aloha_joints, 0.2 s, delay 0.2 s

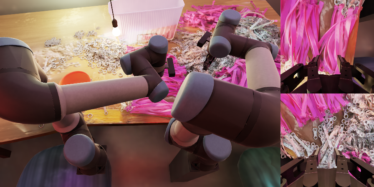R joints -206 -99 119 -110 -90 -77, 418 -337 221, 0 0 -100, 77 -63 0, 30. L joints -243 -91 117 -116 -90 26, 323 -52 189, 0 0 -100, -100 -3 0, 38. Camera -172 20 942, 51 0 -86, -3 -100 -2
[-4.236, -1.593, 2.044, -2.023, -1.571, 0.453, 0.45, -3.599, -1.730, 2.077, -1.912, -1.572, -1.344, 0.35]

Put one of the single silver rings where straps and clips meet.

[-4.239, -1.593, 2.048, -2.020, -1.567, 0.452, 0.45, -3.599, -1.730, 2.077, -1.912, -1.572, -1.344, 0.35]
